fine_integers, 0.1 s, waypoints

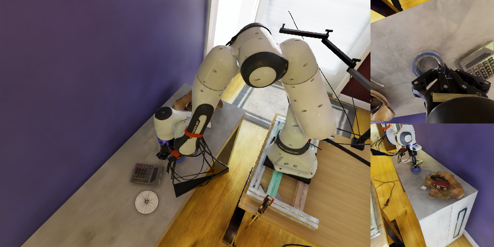R 477 234 31, -1 -1 -100, 37 93 -1, 12. Camera 135 698 1032, 30 -54 -79, -88 -48 0
47673,23423,3130,-5963,-30749,162,1189

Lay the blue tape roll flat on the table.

48682,23876,1765,-6000,-30810,-24,4
